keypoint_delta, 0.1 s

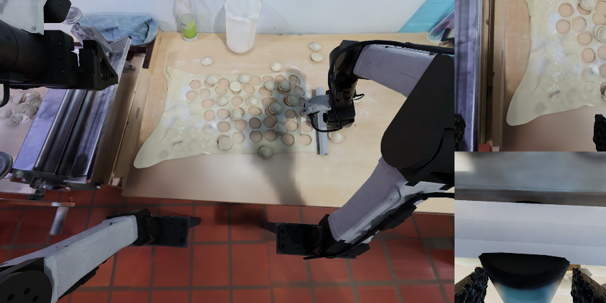R 350 520 300, 40 91 -6, 11 2 99, 61. L -255 242 230, 3 88 47, 100 -1 -5, 94. Camera 553, -2 94 34, 100 3 0

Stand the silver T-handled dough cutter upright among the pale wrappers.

R498506498502502541494500462
